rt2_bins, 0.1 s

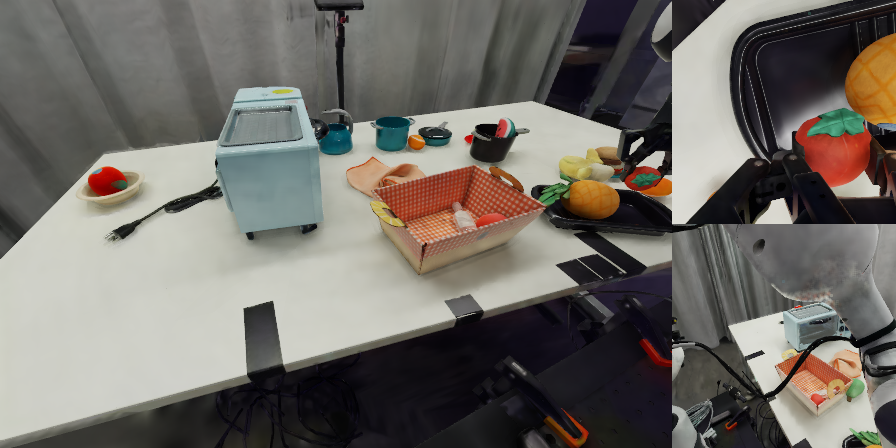R 362 -382 89, -2 2 -100, 73 68 0, 44. Camera 147 383 393, 72 -28 -63, -39 -92 -4

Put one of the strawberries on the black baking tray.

0 128 128 123 128 128 128 245
